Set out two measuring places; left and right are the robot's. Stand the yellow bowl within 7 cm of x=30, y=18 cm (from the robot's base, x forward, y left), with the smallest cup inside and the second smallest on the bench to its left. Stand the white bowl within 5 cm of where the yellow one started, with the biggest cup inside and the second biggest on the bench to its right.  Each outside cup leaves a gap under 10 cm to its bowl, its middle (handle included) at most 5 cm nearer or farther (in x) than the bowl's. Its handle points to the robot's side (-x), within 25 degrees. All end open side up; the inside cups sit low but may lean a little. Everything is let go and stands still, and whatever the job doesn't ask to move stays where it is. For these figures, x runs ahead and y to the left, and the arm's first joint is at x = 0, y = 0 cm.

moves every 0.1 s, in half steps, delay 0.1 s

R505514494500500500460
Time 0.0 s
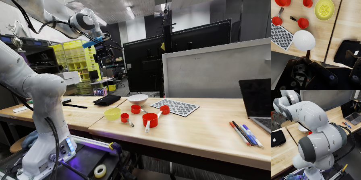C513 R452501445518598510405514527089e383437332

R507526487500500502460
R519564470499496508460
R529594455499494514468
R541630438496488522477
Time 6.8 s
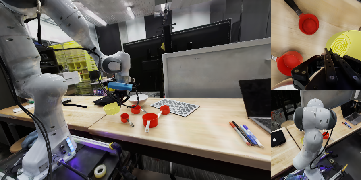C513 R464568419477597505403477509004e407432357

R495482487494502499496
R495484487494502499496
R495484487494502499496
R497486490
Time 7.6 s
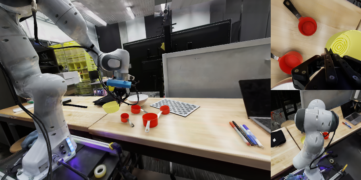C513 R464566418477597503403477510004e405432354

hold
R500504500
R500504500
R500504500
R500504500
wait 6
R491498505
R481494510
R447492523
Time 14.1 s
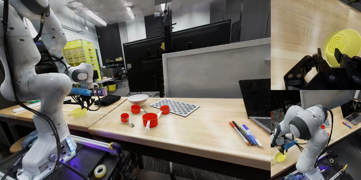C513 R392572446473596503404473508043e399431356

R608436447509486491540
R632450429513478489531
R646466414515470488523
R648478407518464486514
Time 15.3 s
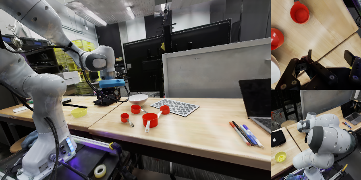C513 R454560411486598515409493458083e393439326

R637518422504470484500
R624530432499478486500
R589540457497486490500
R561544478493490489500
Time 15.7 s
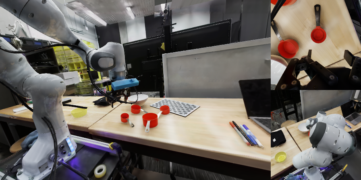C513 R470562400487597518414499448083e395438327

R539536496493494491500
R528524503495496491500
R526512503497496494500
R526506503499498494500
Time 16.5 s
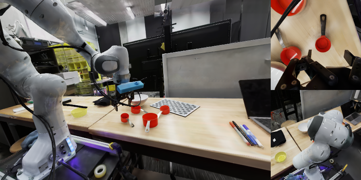C513 R474566399490598516416500446083e400436333

R506504501
hold
hold
hold
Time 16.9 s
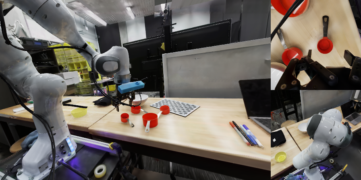C513 R475567399491598515416500446083e401436334

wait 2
R498510502
R495524506
R493550509
R487572511
R485576509
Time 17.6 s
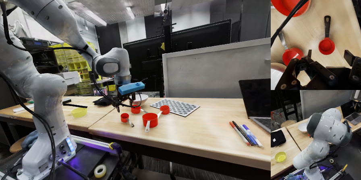C513 R475571401492598516416502446083e404435337

R487570505
R492554501
R494542501
R494530499
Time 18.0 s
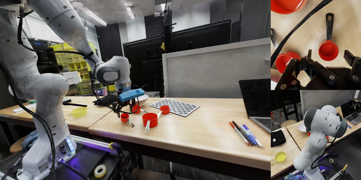C513 R474579402491598515416501445083e410434345

R494522499
R492514499502502502460
R492508499502502502460
R494504499502502502460
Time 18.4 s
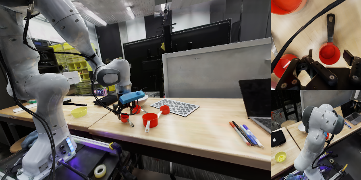C513 R474581402491599514416500445070e412433349

R494504501502502500460
R494504501502502500460
R494504501502502500460
R492504499502500502460
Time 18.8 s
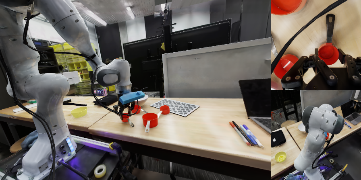C513 R474581402491599515416501446053e412433349

R492504499502500502460
R492504499
R492504499
R492504499
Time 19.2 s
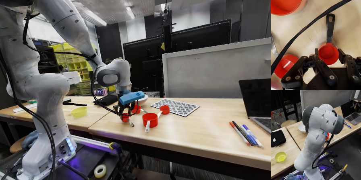C513 R474581402491598516416501446053e411433349

R492504499
R492490499
R492476499
R492444499
R494414499
R496406500
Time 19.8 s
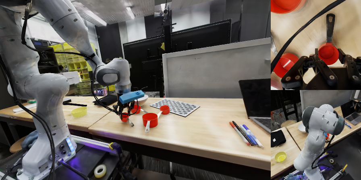C513 R473579402490598514417500444053e409434345

R502406498
R503430494
R503454492
R503472490494504499490
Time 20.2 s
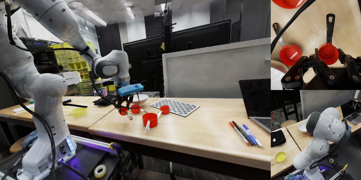C513 R473569403490598518417502445053e403435337

R501482488492504499490
R501484488492502499490
R503486486492502499490
R505486488494504499490
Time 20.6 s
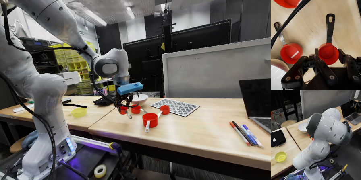C513 R473568403490598516417501445053e402435335

R505488492
R502492496
hold
hold
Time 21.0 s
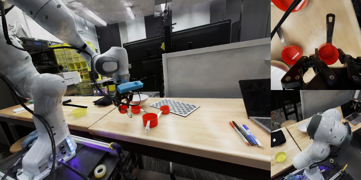C513 R473567402491598515416500446053e401436334

hold
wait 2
R494490503
R487478507
R453466523496504500490
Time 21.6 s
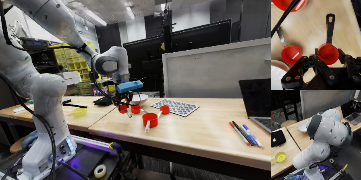C513 R473566402490598514416500446053e399436333

R424458538494510499490
R380460556490522501490
R348470567484532500490
R330480573480538500490
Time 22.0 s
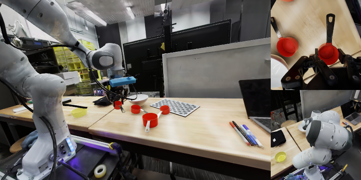C513 R460560410491599508411496454053e393437330

R323488574480542500490
R321496578480544500490
R321502578480544500490
R321506578478544500490
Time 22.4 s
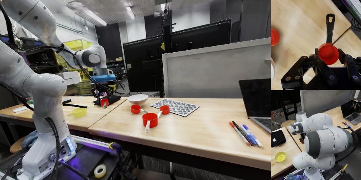C513 R434557421495600497403494475053e389438329

R321508578476544500490
R323512578474544499490
R327514583472544497490
R326520587470544497490
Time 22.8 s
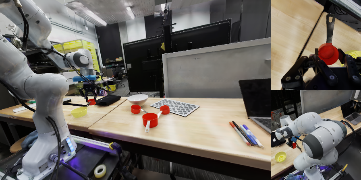C513 R408557432497599488400497498053e390435337

R326526589470542497490
R343536582474532501490
R360546574478524504490
R402552552483516506490
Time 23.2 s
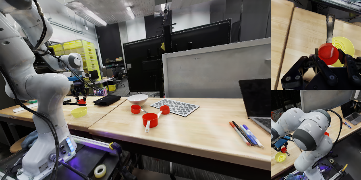C513 R386558443499598479401502515053e391431353

R436556534487510507490
R464544520493506507490
R476532516497504508490
R481520512499504506490
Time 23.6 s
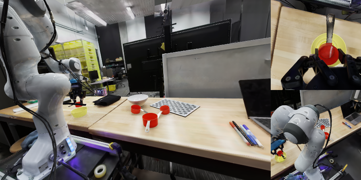C513 R380564446498596474402503518053e391431365

R481514512501504506490
R483512510501504506490
R483514508501502506490
R485514507
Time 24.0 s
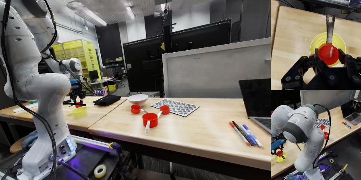C513 R379564447497597474402502519053e391431366

R489512505
R494506503
R498502502
hold
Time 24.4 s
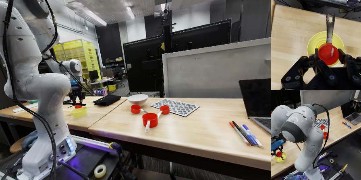C513 R378566447496596474402501520053e391431368

hold
hold
hold
R500510500
R500522500
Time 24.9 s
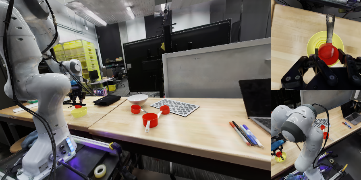C513 R378566448495596474402501519053e391431369

R500546500
R500566498
R501570494
R501564492
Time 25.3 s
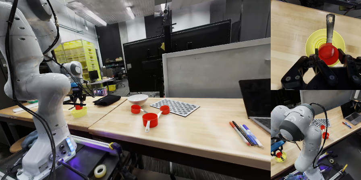C513 R377572448495597475402500520053e392432373

R503548492
R503536492
R505524492
R505516492
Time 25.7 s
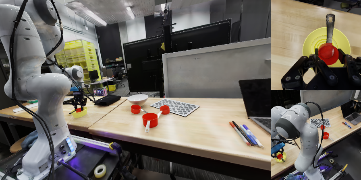C513 R377578448494596474402499520053e392433379

R507510493
R507508493
R507506493
R507506493
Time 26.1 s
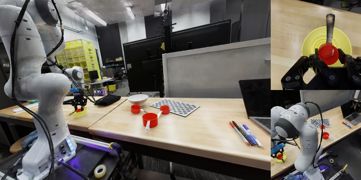C513 R377579448494596474402499520053e392433380

R507504493
R507502495
R507502495
R505502494
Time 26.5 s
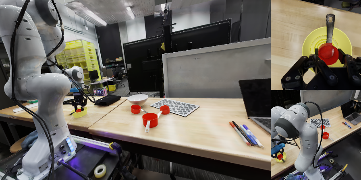C513 R377579448495596474402500519053e392433380

R505502494
R505502494500500498514
R505502494500500498511
R505502494500502498511
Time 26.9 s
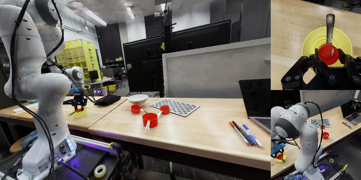C513 R377579448495596474402500519059e392433380

R502500496500502500505
hold
R502496502
R502496504
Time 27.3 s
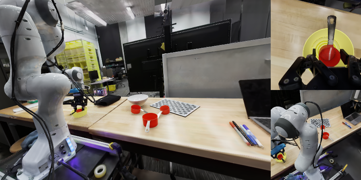C513 R378580447495596474402500519064e392433380

R502496502
R500496502
R500496502
R498496502
R498486504
R499476506
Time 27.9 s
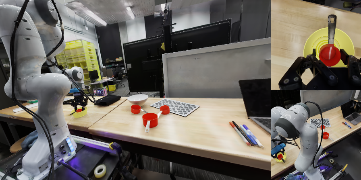C513 R378579448495597475402500519064e392433379

R501452510
R503432514
R530426505
R555430496
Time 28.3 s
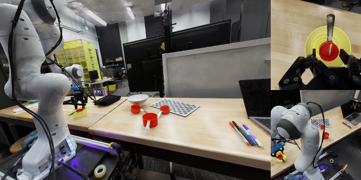C513 R379573450495597476402500520064e392432375

R601442478498504498525
R638454468500506498525
R661466456502510496522
R670476447502514496513
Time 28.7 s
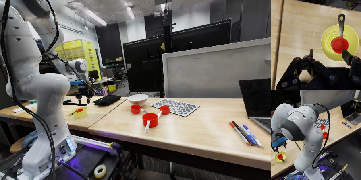C513 R396565449495597477403501526084e393431366

R671482443505514494505
R667484443505516494500
R665486445507516495500
R664490449507516495500
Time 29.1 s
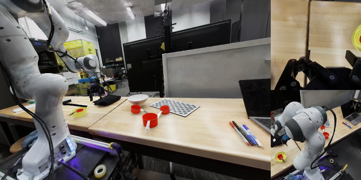C513 R424562441496598481407504537089e395431360

R666494453509516495500
R667498457509514495500
R669500461509514495500
R673500463509516495500
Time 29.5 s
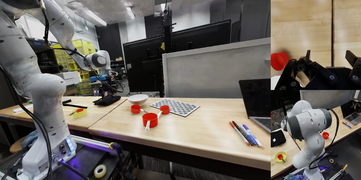C513 R449561433497599486412504547089e397431358

R678504468507516495500
R682508469504516496500
R686512469502516496500
R688516469502516496500
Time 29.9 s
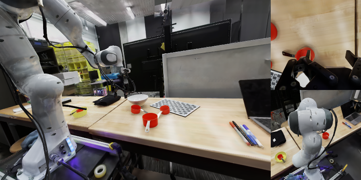C513 R474559427499600493419503558089e402431361

R688518471504516498500
R686520473504516498500
R688522473506516499500
R690526473506516499500
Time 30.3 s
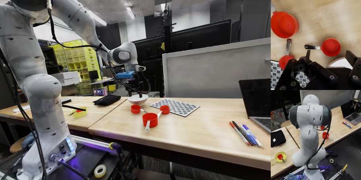C513 R500558420500600497426502567089e412433369

R690530475504514500500
R692534474502512500500
R669542479500506502500
R647548483
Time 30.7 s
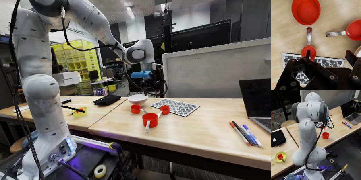C513 R526560414503600502433501574089e424438378

R599554494495498506500
R562554504495496506500
R531544511497494506500
R515530514499494506500
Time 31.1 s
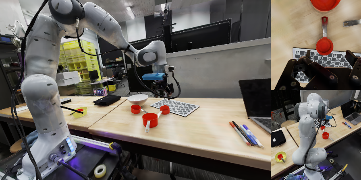C513 R538565412503600500434502575089e433444384

R509520511499494506500
R505514509500494504500
R503514508499494506500
R501514508499494506500
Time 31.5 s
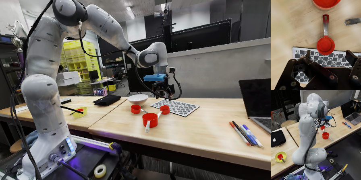C513 R538566413503600500433502575089e435446386

R503514506500496504500
R504512504
R502508502
hold
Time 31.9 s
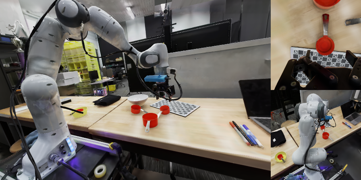C513 R539568414501600500432501573089e436447387

hold
R500496500
R498496500
R498496500
R496498500
R496498500
R496498500
R496498500
R496498500
R496498500
R496498500
R496498500
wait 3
